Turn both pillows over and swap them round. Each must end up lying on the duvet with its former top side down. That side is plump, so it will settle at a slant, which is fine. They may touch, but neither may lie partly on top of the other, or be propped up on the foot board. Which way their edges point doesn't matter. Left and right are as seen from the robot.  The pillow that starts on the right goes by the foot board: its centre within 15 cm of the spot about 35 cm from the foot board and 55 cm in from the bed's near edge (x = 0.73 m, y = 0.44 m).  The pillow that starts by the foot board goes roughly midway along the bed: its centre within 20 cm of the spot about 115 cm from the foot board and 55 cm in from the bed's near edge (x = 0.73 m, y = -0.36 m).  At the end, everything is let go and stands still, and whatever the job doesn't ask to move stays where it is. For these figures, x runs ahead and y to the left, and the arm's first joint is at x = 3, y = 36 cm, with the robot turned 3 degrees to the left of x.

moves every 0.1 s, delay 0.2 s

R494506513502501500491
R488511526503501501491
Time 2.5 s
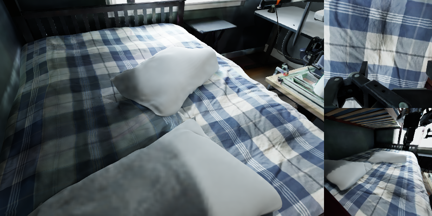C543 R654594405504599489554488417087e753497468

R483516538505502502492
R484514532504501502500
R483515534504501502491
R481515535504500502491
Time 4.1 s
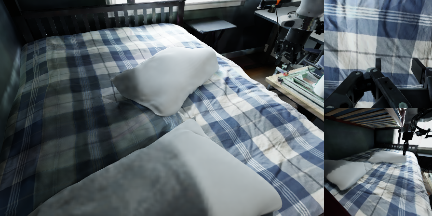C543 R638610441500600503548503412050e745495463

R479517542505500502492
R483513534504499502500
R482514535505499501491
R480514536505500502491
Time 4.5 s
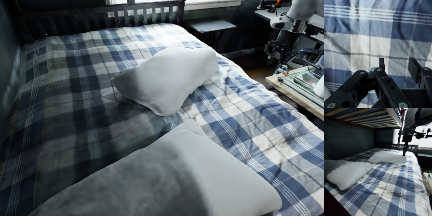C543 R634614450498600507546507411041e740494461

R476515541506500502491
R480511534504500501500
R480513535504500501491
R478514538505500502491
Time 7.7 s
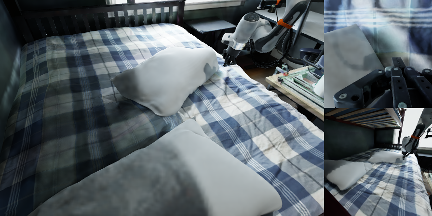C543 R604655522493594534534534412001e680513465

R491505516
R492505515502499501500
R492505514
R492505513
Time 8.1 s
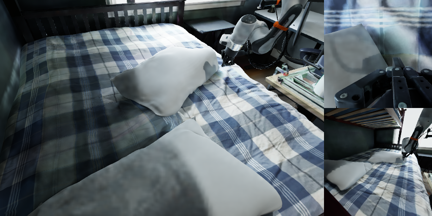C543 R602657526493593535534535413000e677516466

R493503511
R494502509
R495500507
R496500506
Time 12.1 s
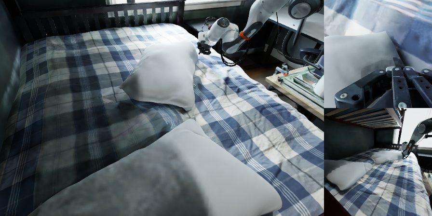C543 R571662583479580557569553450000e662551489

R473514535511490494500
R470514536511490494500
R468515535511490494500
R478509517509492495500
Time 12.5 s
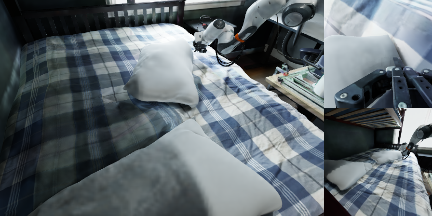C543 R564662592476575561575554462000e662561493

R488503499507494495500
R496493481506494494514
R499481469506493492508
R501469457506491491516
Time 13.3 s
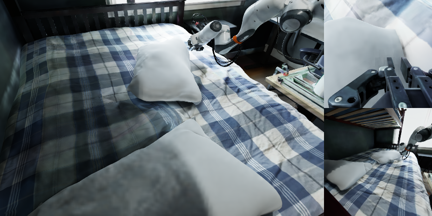C543 R555656589472569567586549485017e660563491

R518493494
R514496496
R510495495
R507494495
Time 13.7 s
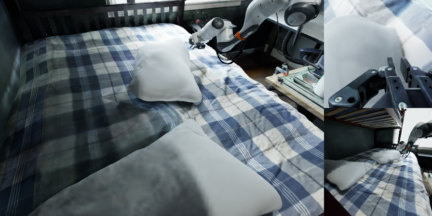C543 R557652585473569567588546487017e659555486

R504495495
R503497496
R502500499
R501501501
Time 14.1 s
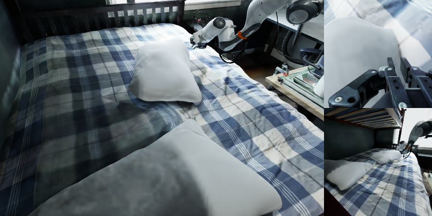C543 R559650584474569567588546487017e660553485

R500502502
R499501502
R498501502
R498501502
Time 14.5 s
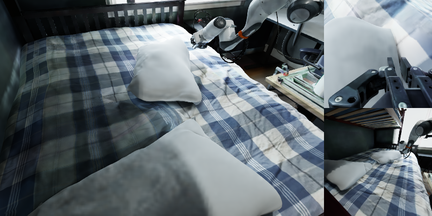C543 R560650583474569567588546486017e660552484

R498501502
R498501502
R498501502
R498501502
R497495488500497496508
R497489474501494493508
R497483461501491489507
R501483463500493490500
R505481458499493488508
R509480456499492486508
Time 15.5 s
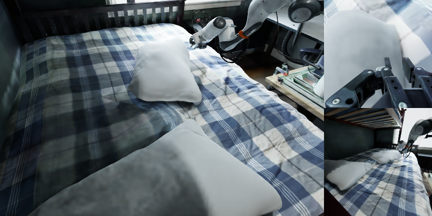C543 R557648578473569567590543492025e660550482

R510480452499490485508
R511484460499492487500
R512483458499492487508
R513483456499492486508
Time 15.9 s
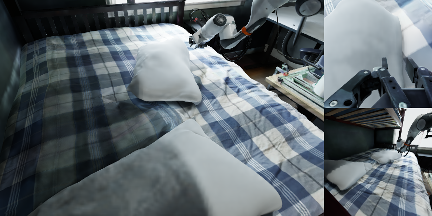C543 R556643567474571566594534500033e661543477

R512481452499491485506
R512484460499492487500
R511482459499492487508
R512482458500491486508
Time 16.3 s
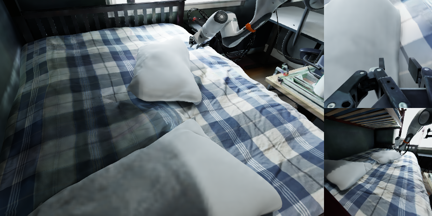C543 R555638556477573564597524508041e663536473

R512481454500490485507
R511484461500492488500
R511483459500491487508
R512482458500491486508
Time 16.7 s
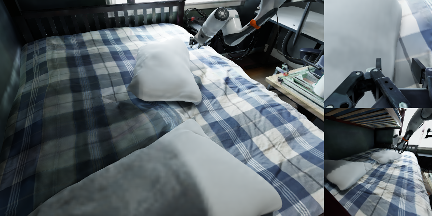C543 R555633544479575563598513517049e666530469

R512480454500490485508
R511484462499492488500
R511484460499491487507
R511485459499490486507
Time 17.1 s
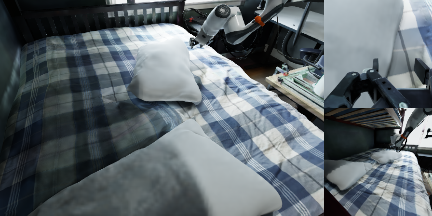C543 R555628532482576563597502525058e668526465

R510484454500489485506
R510488463499492488500
R509490460500491488505
R508493458501490487505
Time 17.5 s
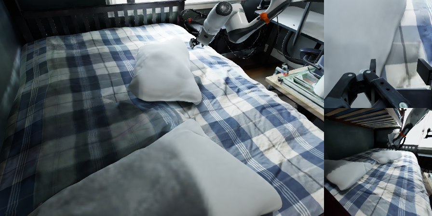C543 R554624523484576563594493533065e670523462

R508494458501489487505
R505497453503487486500
R503498452505485486500
R502499459505486488500
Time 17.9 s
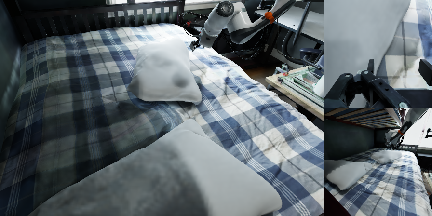C543 R554621512485576563589483542070e671522458

R500502459506485488505
R499505459507484487505
R500506465507486488500
R498509462508485488500
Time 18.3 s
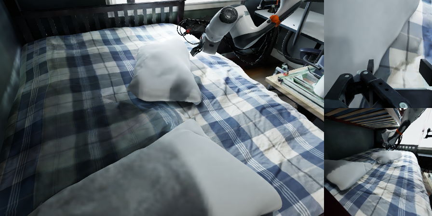C543 R552621497482573565579471554075e671522453

R496510460508484487500
R496510465507486489500
R494510462508486488500
R492510461509485488500
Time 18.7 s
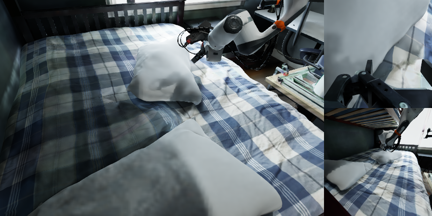C543 R551622487479570568569461561075e670522449

R492509465508486489500
R490510462508485488505
R489510460509484488505
R490509466508486489500
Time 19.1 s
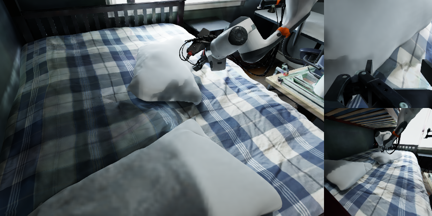C543 R549625475475567570555451567075e669524444

R489509463509486489500
R489510461509485488500
R490509465508486489500
R489510462509486488500
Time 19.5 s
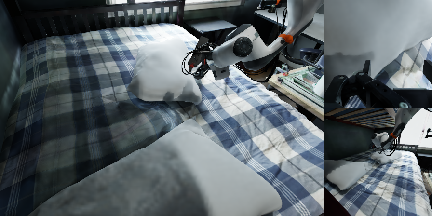C543 R546626464470564571540441570080e668527440

R489510460510485488500
R489510464509486489500
R489511462509486489506
R490510463509486489506
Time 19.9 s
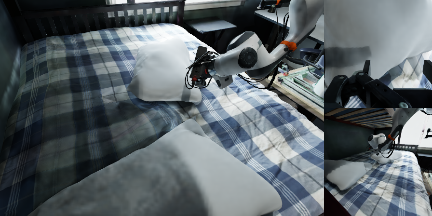C543 R543628453465561571524433570080e667530435

R490510466508487489505
R493508476507491491500
R494507480506492492500
R494507482506493492500
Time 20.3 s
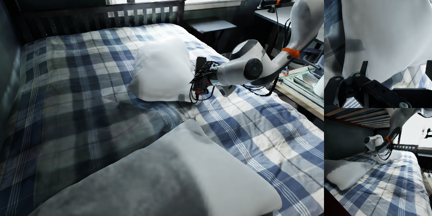C543 R541630442460559570510427568086e666534432

R495507482505493493500
R496507483505494493500
R497507485504495494500
R497506487504495494500
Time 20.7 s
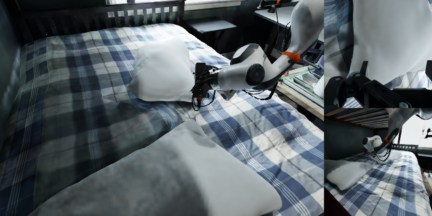C543 R539631436457558569501424565086e665537429

R497506488504495494500
R498506488504496494500
R498506488504496495500
R499506491503497496500
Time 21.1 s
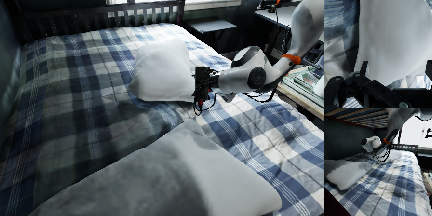C543 R538632433456558569496422563086e665538428

R500506493503498496500
R501505496502499496500
R501504497502499496500
R501504497502499496500
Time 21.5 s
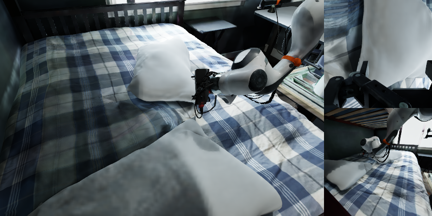C543 R538632432455557568495422562086e665539428

R501505497502499496500
R501505497501500497500
R501504498
R501503499
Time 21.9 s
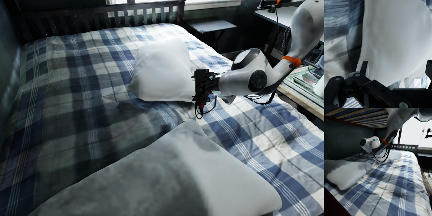C543 R537632431455557569492421561086e664539427

hold
hold
hold
hold
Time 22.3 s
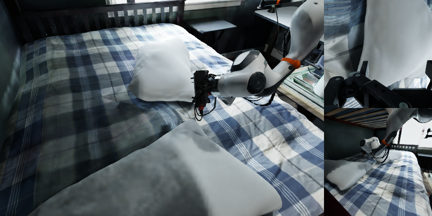C543 R537633431456557569491421560086e664540427

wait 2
R498511506499499499500
R495523511498498498500
R493533516497498497500
R489540517495497497500
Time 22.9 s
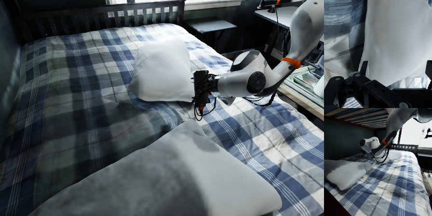C543 R538634431457558569491421561086e663541427

R487540516494497497500
R486539513494497498500
R487535509493497498500
R488534506493497499500
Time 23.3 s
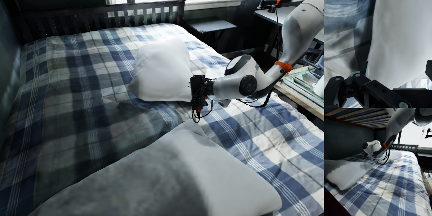C543 R537646437459562567487423563086e660546430

R489531506493499500500
R489528507494500501500
R488526508494502503500
R487524510494503505500
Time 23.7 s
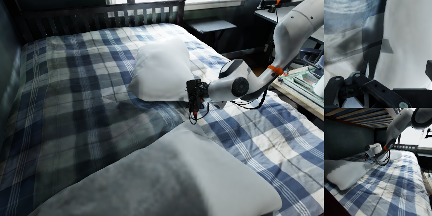C543 R535653440460565564486426566086e658550432

R488521513495505506500
R489519515496506508500
R491516518497506508500
R493514519497505508500
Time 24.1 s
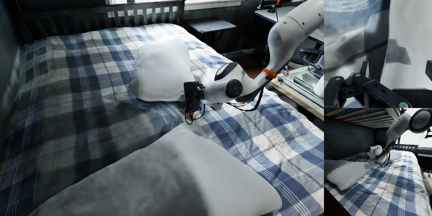C543 R534660445461566565491428568086e656555433

R495511521498504508500
R497508523498502508500
R500508528501501508500
R504508533503500507500
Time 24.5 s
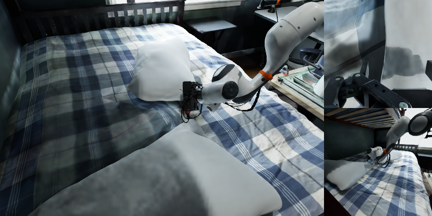C543 R533662449461564566498428569086e655558434

R507508535505499506500
R510507535506498505500
R512506535509497505500
R513504534512496504500
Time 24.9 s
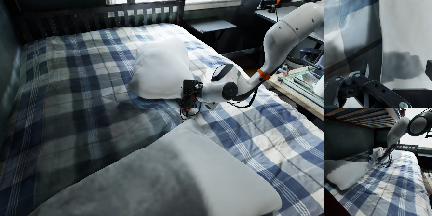C543 R532662455458559569502425566086e655558434

R513503532514494503500
R512502528514494502500
R510501523512494502500
R508499520510494502500
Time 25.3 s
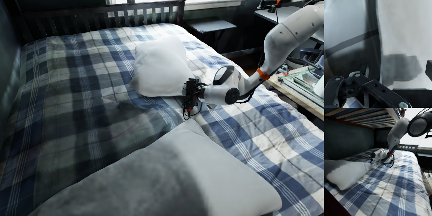C543 R534662462454549574501417556086e656557432

R507499518509495502500
R507499519508495501500
R507500520508496501500
R508500521508496501500
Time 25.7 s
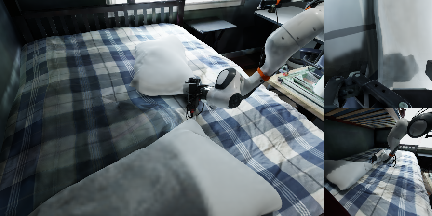C543 R535661466449541576499412547086e657558430

R507502518506497501460
R507503516504498501460
R506503513503499501460
R504501511502499501460
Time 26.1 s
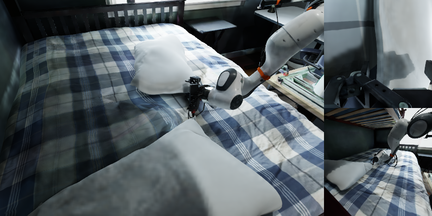C543 R535661468447537577497409541079e657558429

R502498509502499502460
R501495508501499502460
R501494506501499502460
R501496504500499501461
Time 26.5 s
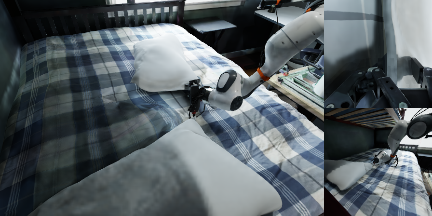C543 R536662470447536577496408540042e657559429

R502498500500499500465
R502499498499499500466
R502499498499500500466
R502499497
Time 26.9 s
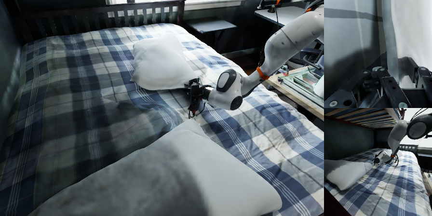C543 R536661472446533577498408538034e657558429

R501499497
R501500497
R501501497
R501502497
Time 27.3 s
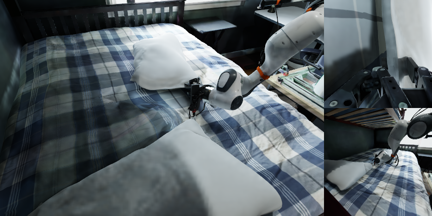C543 R536661472446533577498408538034e657558429

R501502497
R501503497
R501503497
R501503497
R501503497
R501503497
R501503498
R501503498
R501502498
R500502499
R500502499
R500502499
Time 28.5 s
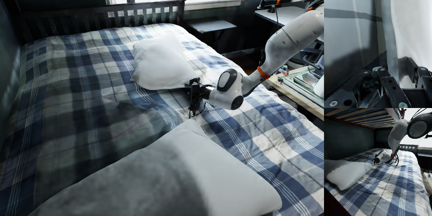C543 R537661471446533577498408539033e657557428

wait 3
R500489503497501504490
R500476507496503509490
R501465510494504514490
R502457514493506518490
R503452517494506521490
R503450520495507524490
R504450523496507527490
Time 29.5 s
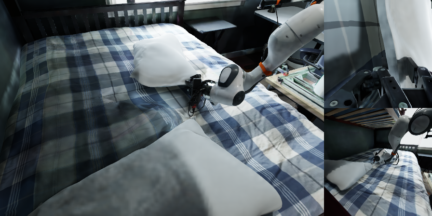C543 R536654471445534577508411545033e659552428

R505450525496508528490
R507451526497509530490
R508451527497510532490
R508451527499510533490
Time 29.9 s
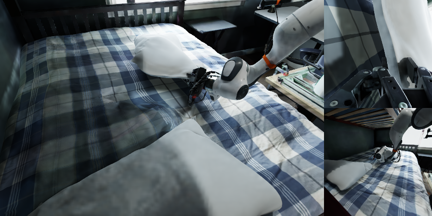C543 R537644473443529577527418551033e661546427

R508452527500511533490
R509453526501511534490
R509453526503512534490
R509453524504512534490
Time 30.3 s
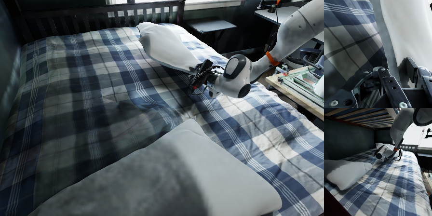C543 R539636477444520580550431552033e663543425

R509454523505512534490
R510456521506513533490
R510459519506513533490
R509462516507513533490
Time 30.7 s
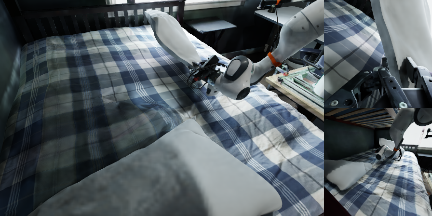C543 R542629480448508585571449548032e664543423

R507463514508513534490
R507465508509512533490
R507466503509512532490
R510467492509511531490
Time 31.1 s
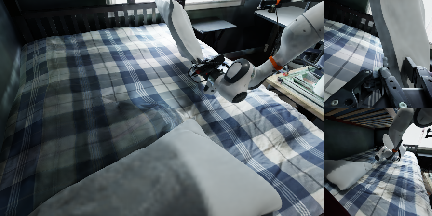C543 R547624482459498591587470539030e664545421

R512467482509510529490
R514468470510509526490
R516469461510507523490
R512472465510505518490
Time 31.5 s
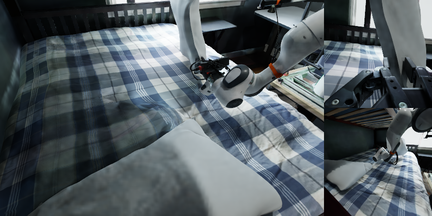C543 R552621481470490595595492529029e664550418

R513473463509504516490
R514474463509504515490
R513474467509504513490
R515475464508503512490
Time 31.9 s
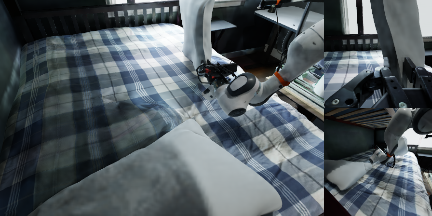C543 R558619470476486596597504524028e667552412

R516476461508502511490
R515476464508501510490
R517476462508501510490
R518475460507500510490
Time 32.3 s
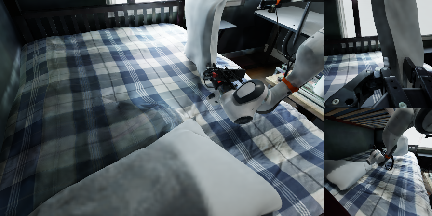C543 R563618459479485597597509523027e669552408

R517475465507501509490
R519474464507501509490
R521474462506501509490
R519473467506501509490
